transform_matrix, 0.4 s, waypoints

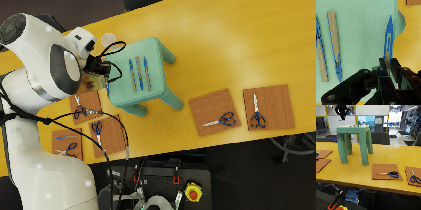R 634 149 384, 2 0 -100, -17 98 0, 11. Camera 452 -196 965, 11 22 -97, 3 -98 -22
matrix: -0.984 -0.174 0.018 0.634 -0.174 0.985 0.002 0.149 -0.018 -0.001 -1.000 0.384; gripper: 0.011

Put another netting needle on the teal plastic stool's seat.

matrix: -0.979 -0.204 -0.002 0.638 -0.204 0.979 0.000 0.083 0.002 0.001 -1.000 0.357; gripper: 0.000
